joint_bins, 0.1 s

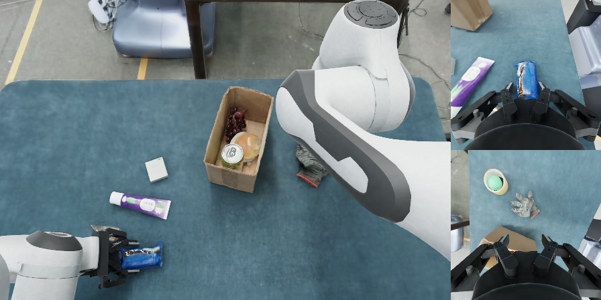R joints -14 12 22 -113 -6 123 40, 586 -182 238, -2 0 -100, -96 -27 2, 76. L joints 4 9 7 -163 -77 143 120, 296 231 22, 9 -57 -82, -99 -17 0, 56. Camera 255 -7 871, 39 2 -92, 6 -100 0

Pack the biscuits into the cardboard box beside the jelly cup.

126 126 126 126 129 128 125 228 128 126 128 127 130 128 126 47
